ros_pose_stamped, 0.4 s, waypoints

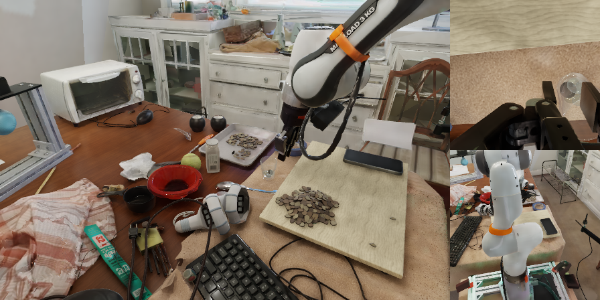R 584 -121 92, 11 -2 -99, 12 99 -1, 27. Camera 382 535 501, 46 -73 -51, -85 -53 0
pose: {position: {x: 0.5843, y: -0.1205, z: 0.0924}, orientation: {x: 0.062, y: 0.996, z: -0.007, w: 0.058}}
gripper: {position: 0.0272}

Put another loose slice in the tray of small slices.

pose: {position: {x: 0.4102, y: -0.0854, z: 0.1000}, orientation: {x: 0.054, y: 0.998, z: -0.008, w: 0.027}}
gripper: {position: 0.0275}
